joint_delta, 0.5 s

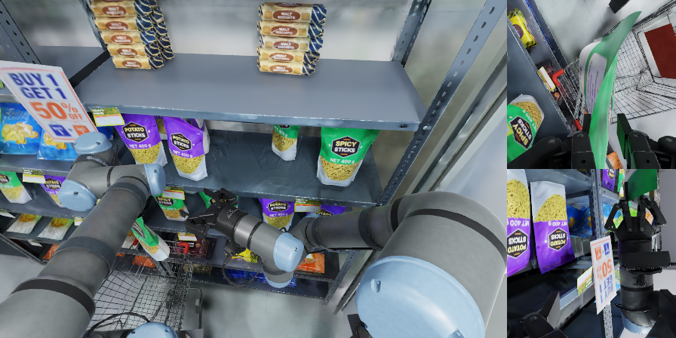R joints 130 -78 134 -230 -79 -177, 319 212 230, 62 78 -10, -78 62 8, 88. L joints 90 -100 119 -109 -88 127, 398 450 86, -1 4 -100, -79 61 3, 25. Camera -115 59 801, 69 -3 -73, -8 -100 -3

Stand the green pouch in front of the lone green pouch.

L380484294737490358475
